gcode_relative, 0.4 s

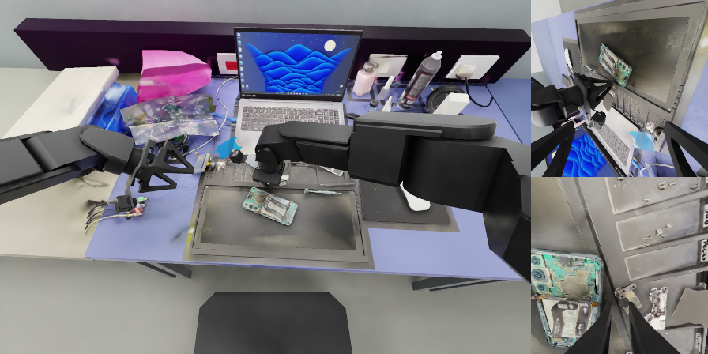R 540 17 31, -4 1 -100, 96 -29 -4, 16. L 484 220 160, 0 -76 -65, 0 65 -76, 89. Base. Camera 218 27 617, 50 0 -86, 0 -100 0

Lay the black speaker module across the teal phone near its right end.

T1 G91 G1 X13.0 Y-4.6 Z8.3 A1.2 B0.1 C3.1 S28.5
T2 G91 G1 X0.0 Y0.0 Z0.0 A0.0 B0.0 C0.0 S90.1
